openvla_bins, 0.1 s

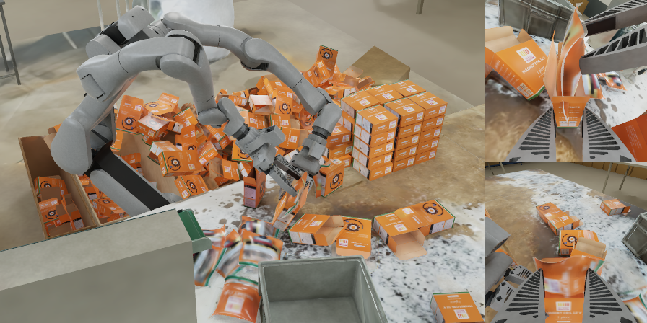R 169 73 1843, 69 66 28, -21 56 -80, 78. L 158 128 1949, -44 88 -20, -88 -46 -8, 51. Camera 1270, 0 -83 -56

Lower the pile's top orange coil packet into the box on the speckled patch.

128 129 128 128 128 130 150 128 128 128 128 128 128 102
